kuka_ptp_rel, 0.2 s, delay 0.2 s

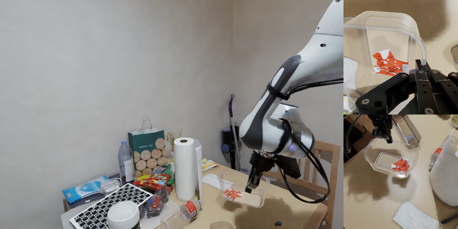R joints -33 13 21 -147 35 176 -72, 498 -125 147, 32 4 -95, -42 90 -10, 3. Camera 167 464 543, 80 -59 -15, -60 -80 -5

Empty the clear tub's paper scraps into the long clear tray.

PTP_REL {A1 4.93, A2 -2.95, A3 -3.80, A4 1.67, A5 -7.46, A6 -8.80, A7 15.63}
GRIP(0.0)
